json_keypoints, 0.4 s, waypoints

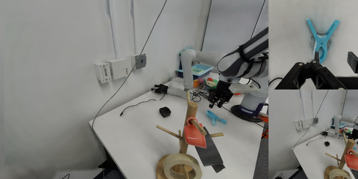R 569 -243 94, 8 9 -99, 50 86 12, 55. Camera 442 468 517, 71 -54 -45, -63 -77 -6
{"arm": {"points": [559.0, -254.2, 213.4, 550.1, -275.8, 89.8, 587.6, -211.0, 98.8]}}

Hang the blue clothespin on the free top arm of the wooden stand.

{"arm": {"points": [588.4, -277.5, 191.2, 569.7, -307.0, 70.3, 611.3, -243.9, 72.1]}}
